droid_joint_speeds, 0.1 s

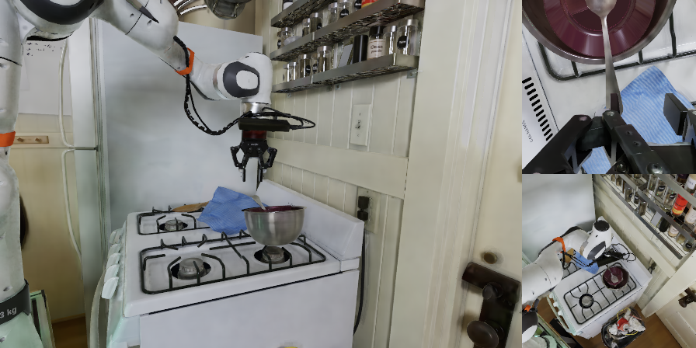R joints 7 9 -6 -107 2 115 -62, 598 26 185, 0 2 -100, -88 47 1, 46. Camera 62 -640 340, 64 75 -16, 76 -65 4

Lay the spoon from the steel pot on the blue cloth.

[0.01, 0.09, 0.01, 0.11, -0.02, 0.00, -0.12, 0.48]
